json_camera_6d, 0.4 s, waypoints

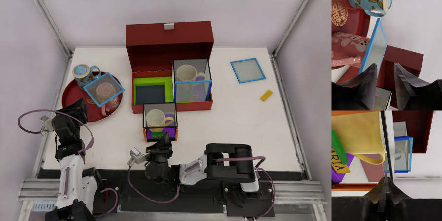R -2 100 930, -15 -83 54, 10 -56 -82, 0. L -343 -27 935, -27 -64 72, -10 -72 -68, 28. Camera 981, -1 -49 -87
{"right": {"position": [-0.002, 0.100, 0.930], "rotation": [-0.984, 0.066, -0.166, 0.101, -0.560, -0.822], "gripper": 0.000}, "left": {"position": [-0.343, -0.027, 0.935], "rotation": [-0.958, 0.255, -0.130, -0.100, -0.723, -0.684], "gripper": 0.028}}

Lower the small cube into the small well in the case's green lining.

{"right": {"position": [0.004, 0.091, 0.933], "rotation": [-0.999, 0.052, -0.010, -0.017, -0.491, -0.871], "gripper": 0.000}, "left": {"position": [-0.343, -0.027, 0.935], "rotation": [-0.958, 0.254, -0.130, -0.099, -0.723, -0.684], "gripper": 0.028}}
